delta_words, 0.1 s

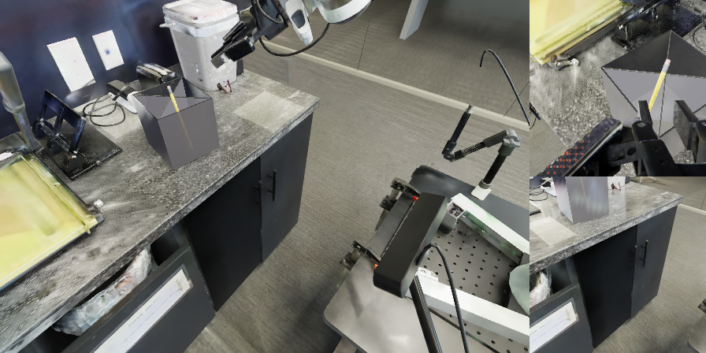R -105 274 625, -82 56 -16, -14 7 99, 23. Camera 909, 0 72 69, 100 0 0

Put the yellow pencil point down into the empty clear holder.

R right 1 up 1 tipaway 0 close 1
